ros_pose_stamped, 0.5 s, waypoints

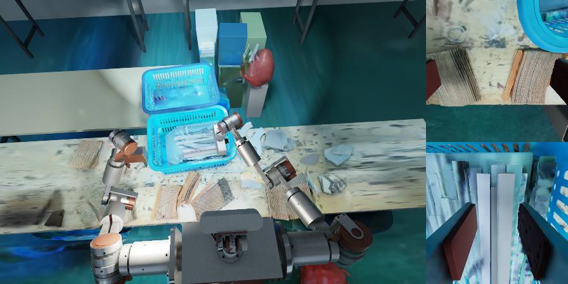R 599 -4 188, 22 6 -97, -97 -12 -23, 31. L 473 428 261, 2 0 -100, 0 -100 0, 84. Camera -82 42 1402, 51 -1 -86, -6 -100 -2
right_pose: {position: {x: 0.5994, y: -0.0044, z: 0.1877}, orientation: {x: -0.746, y: 0.656, z: -0.065, w: 0.094}}
right_gripper: {position: 0.0309}
left_pose: {position: {x: 0.4729, y: 0.4280, z: 0.2615}, orientation: {x: 1.000, y: 0.002, z: 0.009, w: 0.002}}
left_gripper: {position: 0.0840}

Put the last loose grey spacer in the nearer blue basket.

right_pose: {position: {x: 0.5150, y: -0.1534, z: 0.2435}, orientation: {x: -0.696, y: 0.718, z: -0.005, w: -0.002}}
right_gripper: {position: 0.0300}
left_pose: {position: {x: 0.4728, y: 0.4279, z: 0.2615}, orientation: {x: 1.000, y: 0.003, z: 0.009, w: 0.001}}
